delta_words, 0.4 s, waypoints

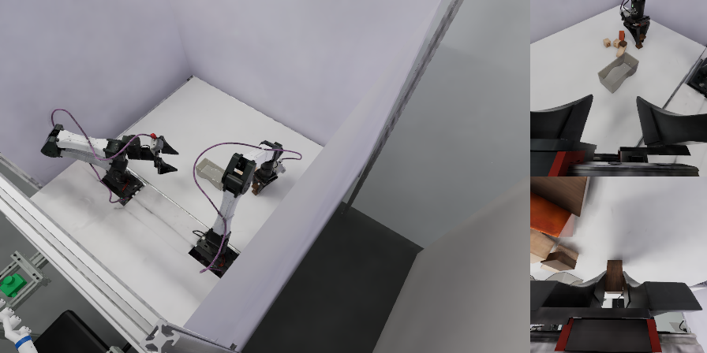R -38 1270 714, -14 98 -12, 66 0 -75, 30. L -412 1144 788, 96 26 10, 11 -1 -99, 90. Camera 1301, 0 85 52, 100 0 0

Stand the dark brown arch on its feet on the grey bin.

R left 12 up 47 away 14 tipaway 13 ccw 10 tipleft 1 close 6 L right 0 tipaway 0 open 1
